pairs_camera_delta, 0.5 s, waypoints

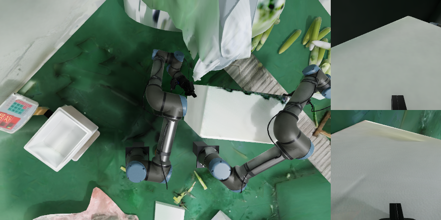R 802 -27 1251, -63 54 56, 0 72 -70, 0. L 196 -96 1182, 49 73 -49, -16 62 76, 1. Camera 1441, 11 9 -99

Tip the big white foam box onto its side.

R: position x=-1 y=-1 z=+10 rotation rx=-2.7 ry=-0.9 rz=-0.3 grip=+1 | L: position x=+3 y=+0 z=+10 rotation rx=-2.7 ry=-0.4 rz=-0.5 grip=-1
